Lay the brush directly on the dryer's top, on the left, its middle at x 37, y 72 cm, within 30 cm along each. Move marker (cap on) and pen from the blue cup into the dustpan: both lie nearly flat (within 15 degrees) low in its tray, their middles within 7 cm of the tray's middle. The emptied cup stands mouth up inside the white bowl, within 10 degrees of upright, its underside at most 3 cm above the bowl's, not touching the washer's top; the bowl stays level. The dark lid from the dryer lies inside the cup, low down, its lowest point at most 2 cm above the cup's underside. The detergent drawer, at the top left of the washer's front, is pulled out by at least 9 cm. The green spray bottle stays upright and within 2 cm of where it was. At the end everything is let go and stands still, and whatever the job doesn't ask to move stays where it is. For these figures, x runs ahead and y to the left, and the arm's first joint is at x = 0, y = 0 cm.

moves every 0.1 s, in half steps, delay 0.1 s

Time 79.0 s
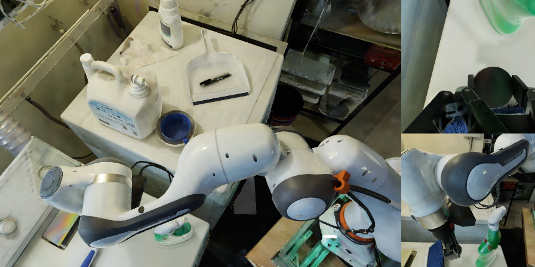C563 R449709289528596494478500403049e548626297

R536436600505522511490
R542448580507522510490
R539466553508518507490
R541468552508518507490
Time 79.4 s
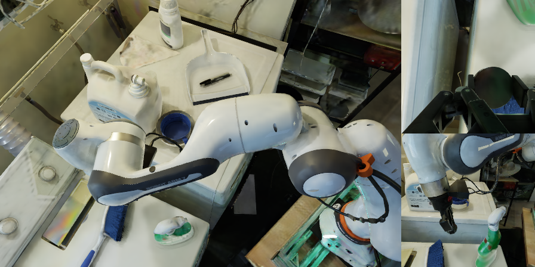C563 R452699305521597492466499406049e556616304

R541466556508520507490
R543460566507524510490
R539466557506520508490
R541468561506520508490
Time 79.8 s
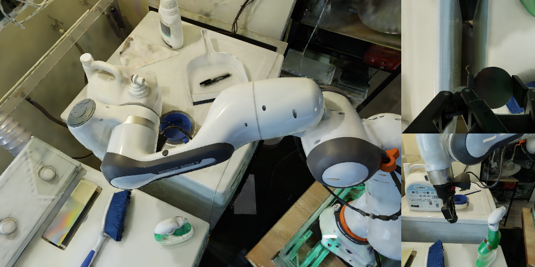C563 R456694314515599493456500410049e563608306

R541470563507522510490
R542468569508524512490
R538474555506518508490
R542476558505516506490
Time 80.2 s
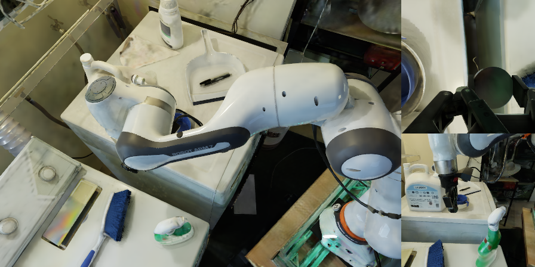C563 R460689325509599494446500416049e570601308

R543480562504516505490
R545480570504518505490
R536486556502514505490
R537488558502514504490
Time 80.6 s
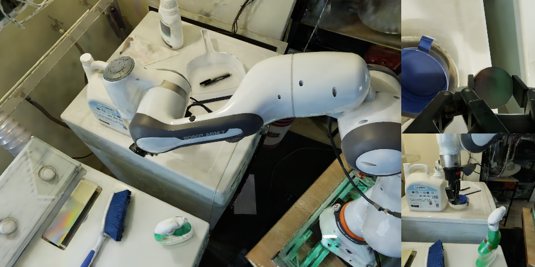C563 R466686336506600495438500421049e576597308

R539492562503514503490
R539492568503514503490
R534494557503510503490
R531494550501510502490
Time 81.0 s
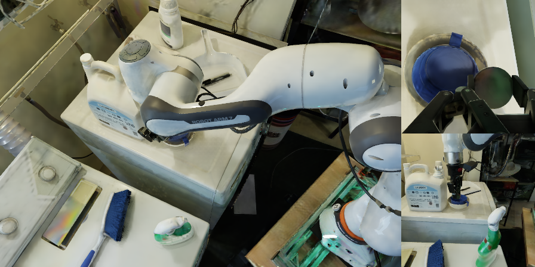C563 R471684347504600496432500427049e579595309

R527496540501508502490
R522498534
R518498529501504502490
R515498524
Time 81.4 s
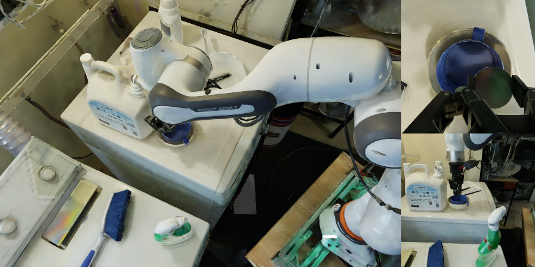C563 R475684354504600497428500430049e582594310

R513498518501502502490
R511498515
R510500513
R508500512501500502490
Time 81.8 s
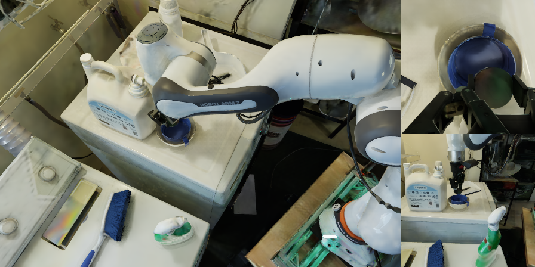C563 R477684357503600497426500432049e582594310

R508500512
R506500508
R504498505
R502498499
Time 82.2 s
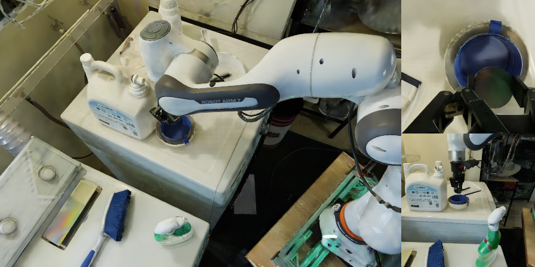C563 R478684359503600498425500433049e583593310

hold
R500500496
R500500496
hold
hold
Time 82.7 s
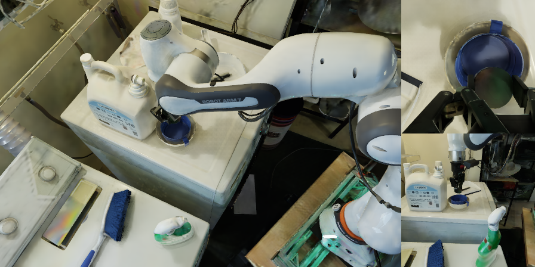C563 R478684359502600498426500433049e583593310

hold
hold
hold
hold
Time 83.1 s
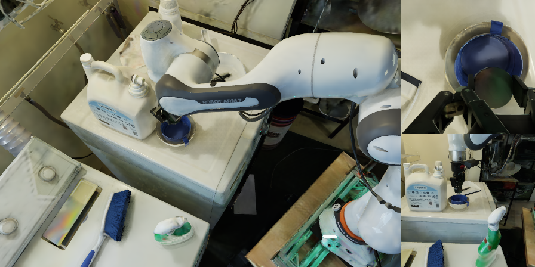C563 R478684359502600498427500432049e583593310

hold
R503528492
R508558483
R510566482
R506578489
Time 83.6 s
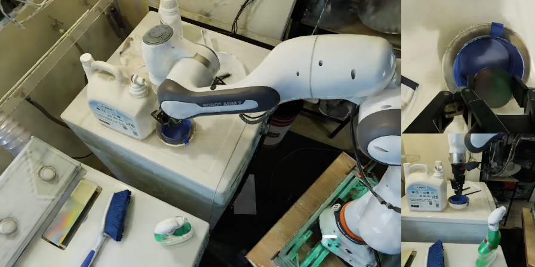C563 R478689357502600497427500431049e583593310

R498584501
R494566507
R492556512
R491546515
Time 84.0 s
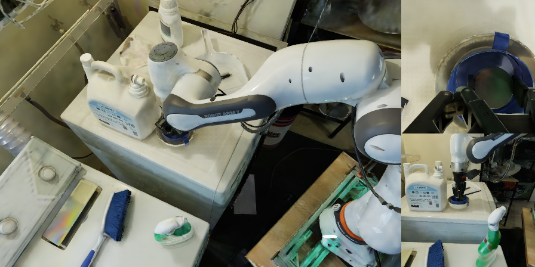C563 R479699356502600496428498431049e582594311

R491536515
R491530515
R490522516
R488516517
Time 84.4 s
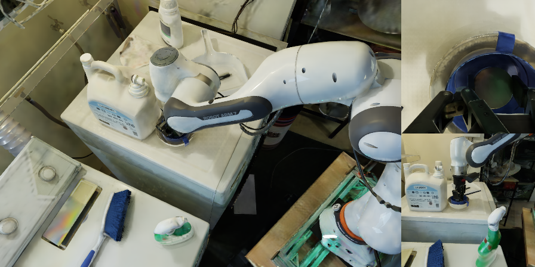C563 R479702356501600495427498431049e582595312

R490512518503502497514
R490512518505502496508
R490510516505502496508
R490510516
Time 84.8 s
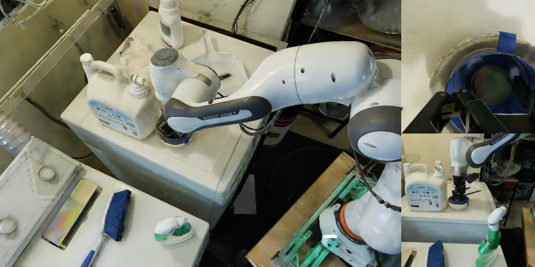C563 R479702356501600495427498431057e581595313

R490510516
R488510512
R488506508
R493504503
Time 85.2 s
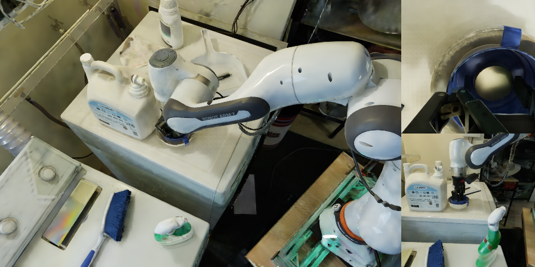C563 R478704358502600497427500432057e580596314

hold
R502496499
R506494499
R506466499
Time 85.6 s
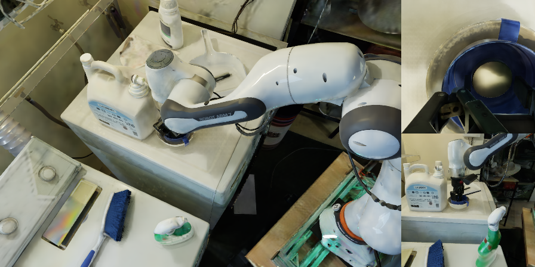C563 R477704358503600497427500432057e579597314

R505438498
R505412498
R508394494
R528388483494506505500
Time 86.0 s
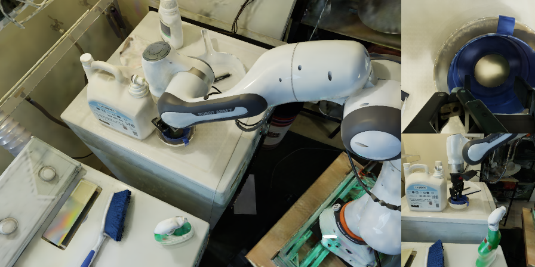C563 R477695360504600499426502432057e581596313

R547388472488512508500
R572392465482518508473
R593396463480522509473
R579430467484514507476
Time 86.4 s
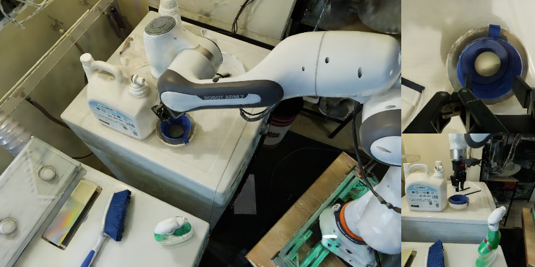C563 R482678358501600492420496440044e586591308

R559464471490506507485
R539492474494500505495
R525508478
R520512482
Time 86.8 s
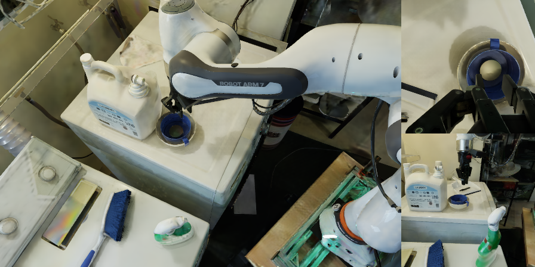C563 R487672356499599490418493443030e592587304

R516508486
R513504490
R507502492
R504502494
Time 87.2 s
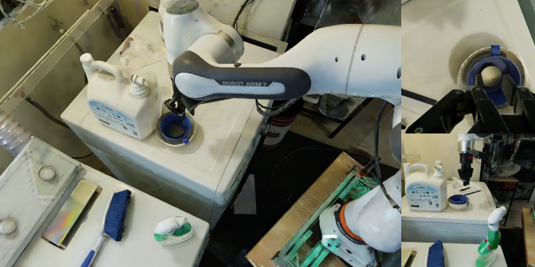C563 R489673355498599487419491442030e593586303

R500502496
hold
R496502502
R497502503
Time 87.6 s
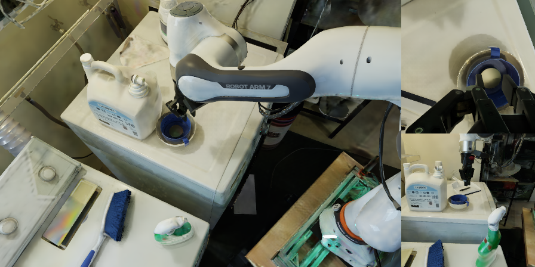C563 R490673354497599488419491442030e594585302

R497502503
R497502503
R496502502
R496502502
R496502502
R496502502
R496502502
R496502502
R496500502
R496500502
R496500502
R496498502
R496498502
R496498502
R496498502
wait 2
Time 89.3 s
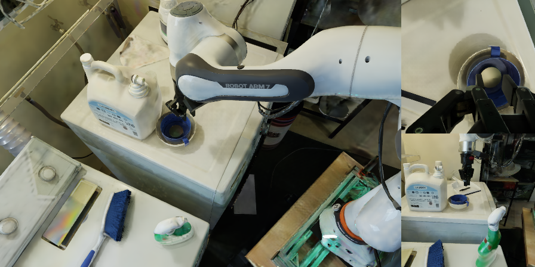C563 R489674354497599488419491442030e594586303

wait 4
R506504499499502498500e500500500
R522516501497506497500e503498497
R546534505489512496500e508496494
R577554509482522495500e517492490
R608572511475530494500e527486486
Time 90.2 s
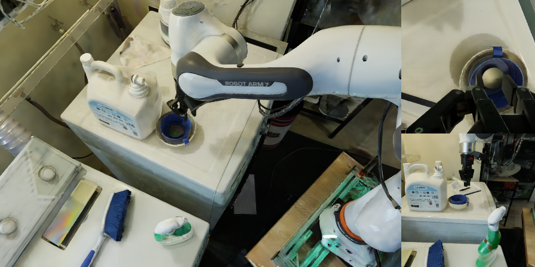C563 R492677356497599484416489446030e594586304

R635580507472536495500e538482478
R656582500467544500500e550476471
R670578492465552505500e563470460
R675572480464562512500e576468455
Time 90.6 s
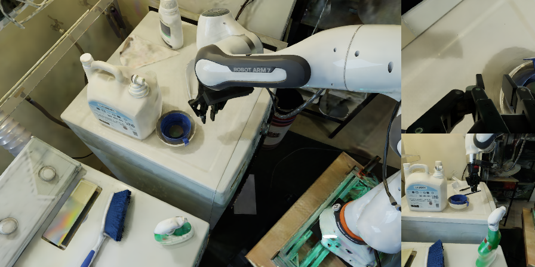C563 R511691359495594466407483467030e597585304

R677568469464568516500e584466449
R672564453463574519500e593468447
R664560441462578522500e597470448
R647556427461582526500e602474450
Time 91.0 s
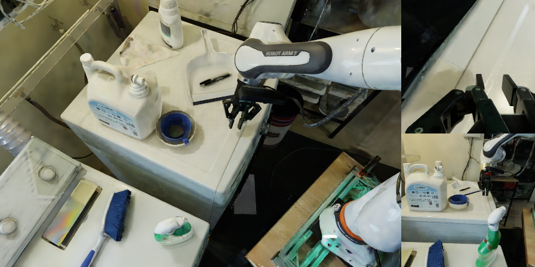C563 R535702358473583452404472506030e605582302

R624550411460582529500e608478453
R604548396459584530500e615482457
R589546385457582530500e617486463
R568538384459576530500e615492468
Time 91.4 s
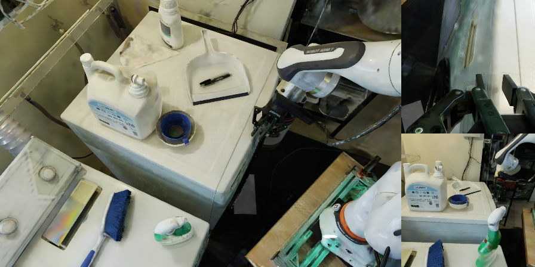C563 R553710350444569453419467548030e615580299

R544528388463566525500e607496469
R523518400468554521500e596498474
R510510414472542517500e582500478
R501504434482528513500e566502481
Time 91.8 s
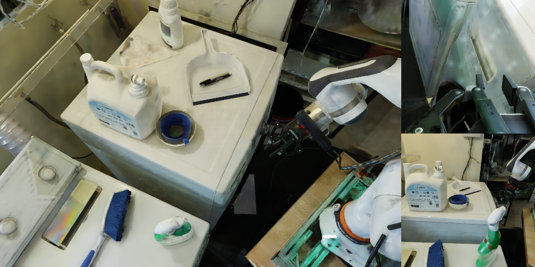C563 R560715339425554462440469574030e624580298

R496500451488518508500e550502484
R493500464494510505500
R491500471495506502500
R495500474496506502500
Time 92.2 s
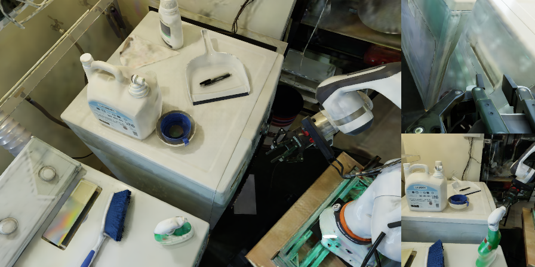C563 R560715336421551465446470578030e628580297

R495502474496504502500
R495502474496504502500
R496500476
R497498484
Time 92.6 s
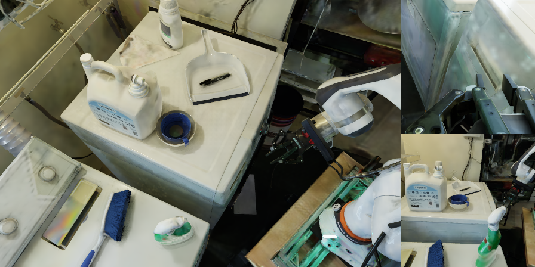C563 R560715334421550465446471579030e629580296

R497496493
hold
hold
hold
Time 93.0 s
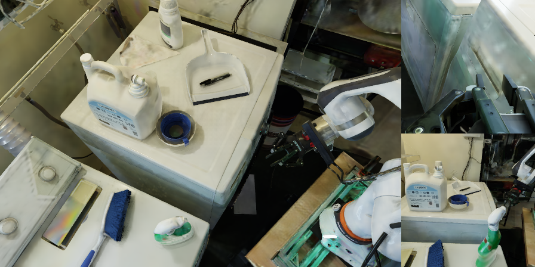C563 R559714332420549466448470580030e631580295

hold
R501504502
R503504501
R503504503
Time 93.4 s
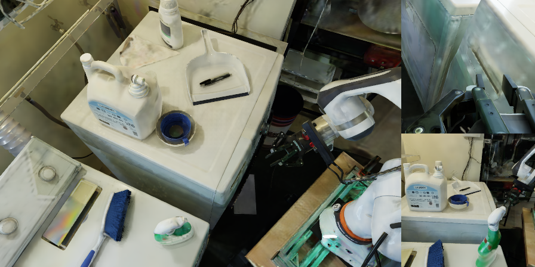C563 R559714332420549466448471580030e632580295

R503504503
R503504503
R503504503
R503504501
R501502502
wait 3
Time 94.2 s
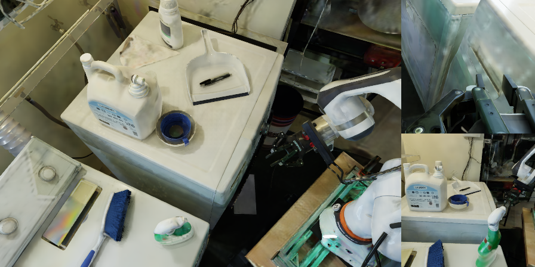C563 R559715333420550466448471580030e631580295

hold
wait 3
R480520489503504503500
R461542482507510506500
R458554475509510505500
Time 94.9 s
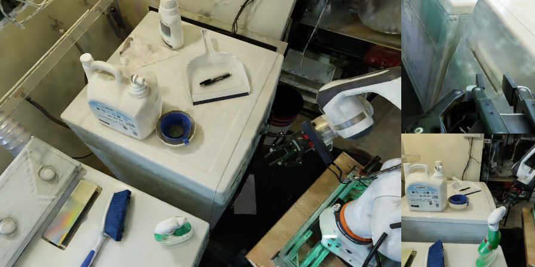C563 R556715333418548469451469582030e627580297

R460572465512510501500
R458578464512512503500
R462570469512510503500
R467568471510506502500
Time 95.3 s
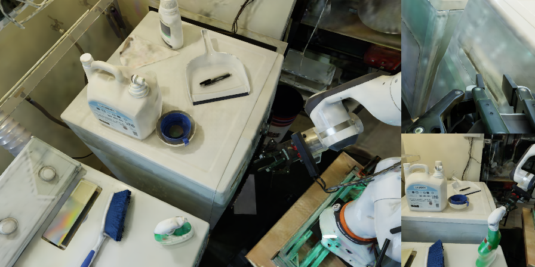C563 R547724329415547477458465584030e612581301

R470564478510506502500
R472552486507504501500
R473546494
R474536501
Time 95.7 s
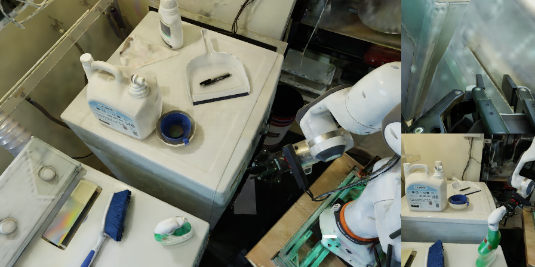C563 R542731326414548481460463584030e595585303

R476526504
R478520505
R481514506
R484510507
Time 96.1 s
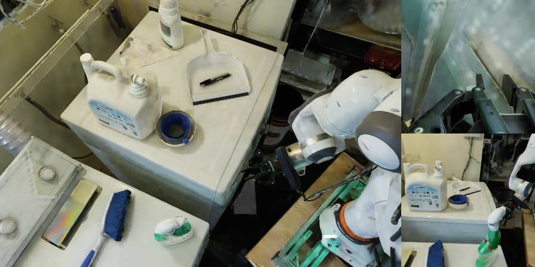C563 R538735326415548481460462583030e587588303

R484510507
R485510507
R485514505
R487514506
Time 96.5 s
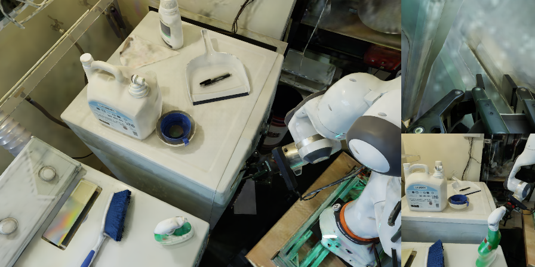C563 R536736326415549480459462583029e584590303

R489516505
R490516507
R493518508
R502516504
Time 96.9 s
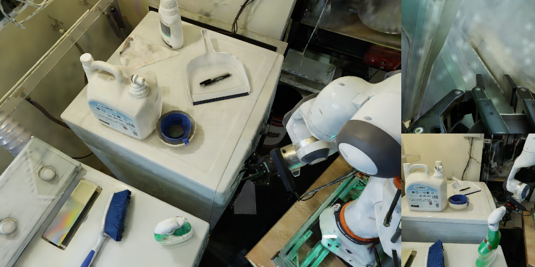C563 R536738326414548480460462583029e581592303

R509516500
R516514497
R523514492
R545514482502498499500
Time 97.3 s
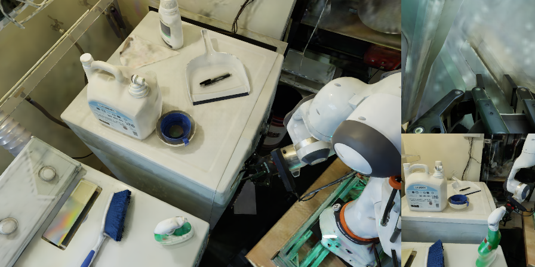C563 R536738326414547481460462583030e580593304

R566514472499498498500
R593514458497496497500
R615514448494496496500
R602514454496498495500
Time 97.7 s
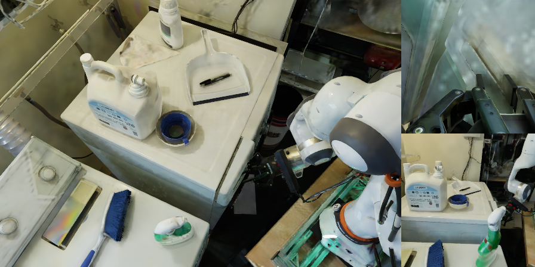C563 R541738323414546478459462583030e580593306

R602514454496498495500e516504536
R597514456498498495500e515506537
R595514457498498495500
R578514465
